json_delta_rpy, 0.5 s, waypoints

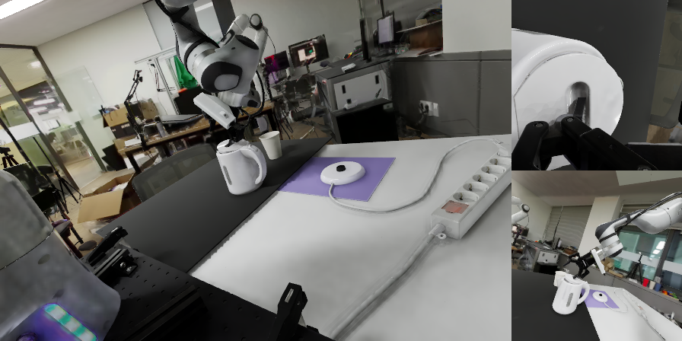R 595 257 208, 1 69 -73, 0 73 69, 88. Camera 26 -420 391, 66 66 -36, 58 -76 -30

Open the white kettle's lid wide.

{"arm": {"position": {"x": -4.5, "y": -12.0, "z": 25.2}, "rotation": {"roll": 21.1, "pitch": 0.4, "yaw": 1.3}}}
